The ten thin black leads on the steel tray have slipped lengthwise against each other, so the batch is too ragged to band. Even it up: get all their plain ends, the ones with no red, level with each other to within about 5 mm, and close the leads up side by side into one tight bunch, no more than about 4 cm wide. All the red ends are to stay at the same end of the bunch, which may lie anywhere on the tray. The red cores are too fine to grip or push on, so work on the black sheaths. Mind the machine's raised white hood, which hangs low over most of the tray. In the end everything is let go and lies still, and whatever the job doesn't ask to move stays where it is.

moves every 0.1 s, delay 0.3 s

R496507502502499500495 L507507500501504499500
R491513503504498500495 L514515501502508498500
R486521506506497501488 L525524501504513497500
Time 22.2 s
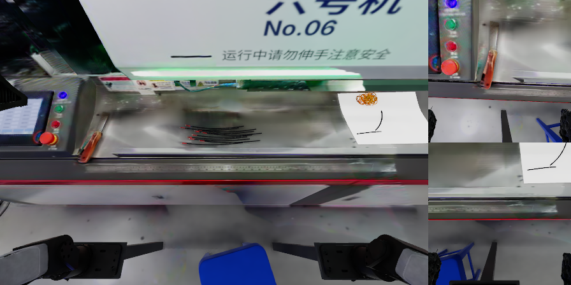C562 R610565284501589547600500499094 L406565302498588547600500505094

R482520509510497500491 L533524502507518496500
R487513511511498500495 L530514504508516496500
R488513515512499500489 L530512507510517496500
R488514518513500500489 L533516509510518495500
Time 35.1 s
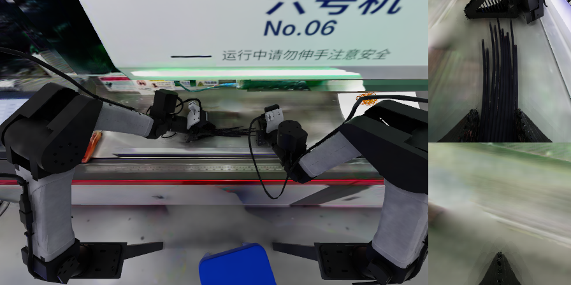C562 R544638344471534589594493533000 L504639330592538504503503400030

R471502494 L502501494
R471502493 L502502495
R470502493 L502501496
R470502493 L501501497
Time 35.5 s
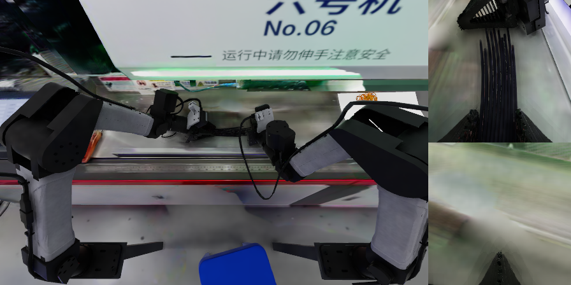C562 R536638344471534589594493533000 L504639329592538502501504400030

R470502493 L501501497
R478502493 L501501498
R482502491
R490502491
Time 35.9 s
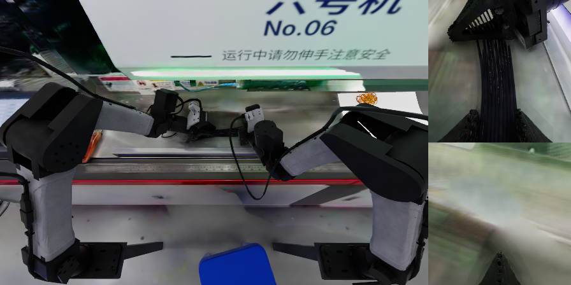C562 R530638344472534590594492532000 L504639329592538501500502400030

R496501492
R504498492 L500501500500499500493
R511494491 L500501500500499500493
R522487488
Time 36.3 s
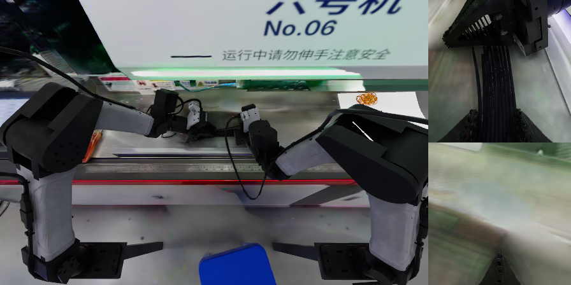C562 R527638344472534590594492532000 L504639329592538501500502400030

R530481487
R525479490
R519473492
R512469493503498503500
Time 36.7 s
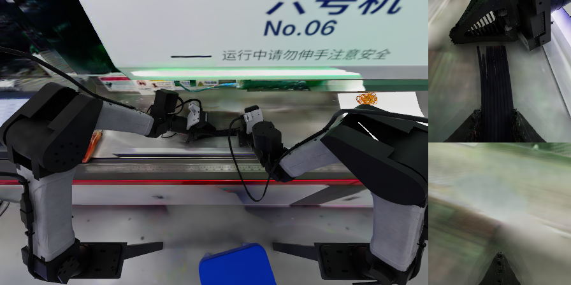C562 R531638342472537589594493533000 L504639328593538500499502400025

R511466493504498504500
R508463496506498505500
R503462498507498505500
R499460500509498506500
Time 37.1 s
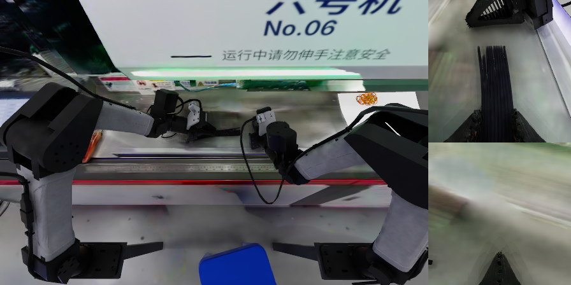C562 R540638339475542587595492532000 L504639328593538500499502400024

R498458501510497507500
R498456501510497507500
R499454502511498507500
R497453503511498508500
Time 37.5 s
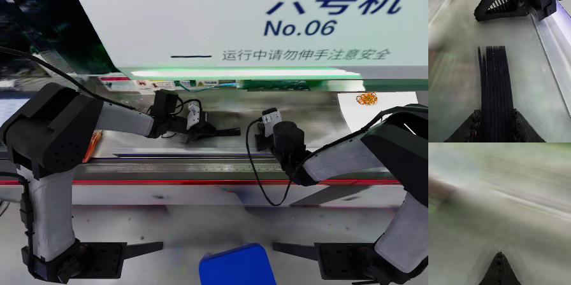C562 R544638337476546586594491532000 L504639328593537501500502400024

R496455503511498508500
R495458503511498507500
R494460503511498507500
R492460504511498507500
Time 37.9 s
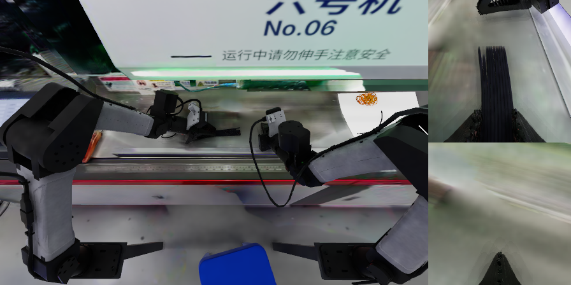C562 R547636337475546585594491532000 L504639328593537501500502400024

R492460504511498508500
R492459505511498508500
R492459505511498508500
R492462506511499507500
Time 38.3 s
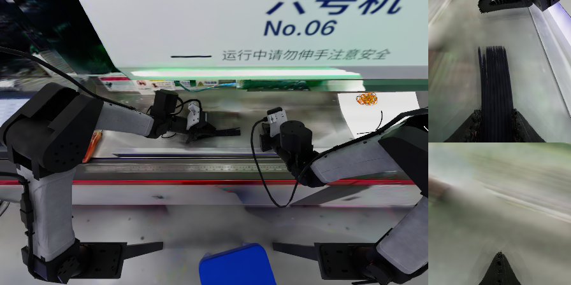C562 R547636336476546585594491532000 L504639328593537501500502400024

R494471505509499506500
R495481503506499504500
R496489502504499503500
R497493501503500502500
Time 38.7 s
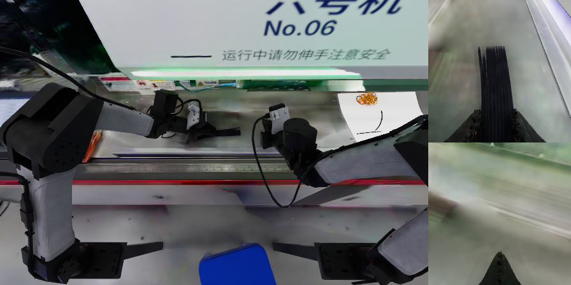C562 R546630337473541587594493533000 L504639328593537501500502400024

R498496501
hold
hold
hold
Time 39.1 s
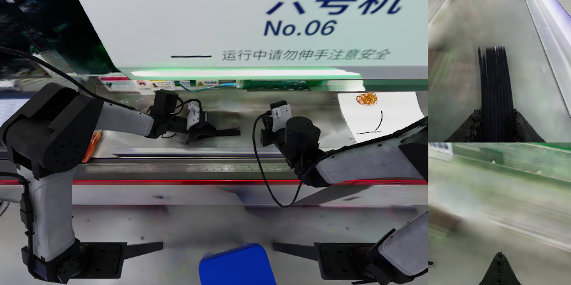C562 R545626338471536589594494533000 L504639328593537501500502400024

hold
hold
R500502499
R500502499
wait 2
R501502500
R495505503 L500500500500500500515
R488509506 L500499500500500500515
R479515510 L500498499500500500516
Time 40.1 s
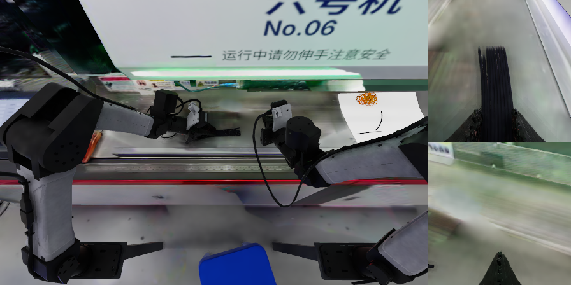C562 R545626338471535589594494533000 L504639328593537501500502400024

R470519515 L500497498499501500508
R468520517501501501500 L495498498
R471520517 L490498497499502500500
R482514514501502501500 L491498496499503500500
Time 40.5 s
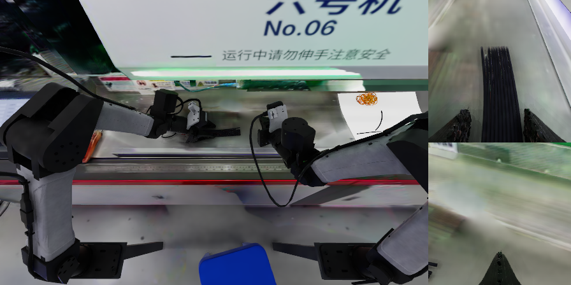C562 R542629339470537588594494534000 L504638329593537502501503400043

R487513511501503501500 L487499495499503500500
R489513509502503502500 L482499496
R485512507502503502500 L484500497
R483509504 L488500497
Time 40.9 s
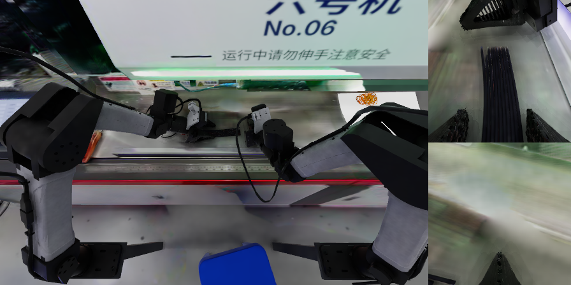C562 R534636342469538587593493536000 L504638329593537502500504400045

R482503504 L491500498
R485503504 L492500498
R488506504 L492500498
R494509503498503499500 L492500498
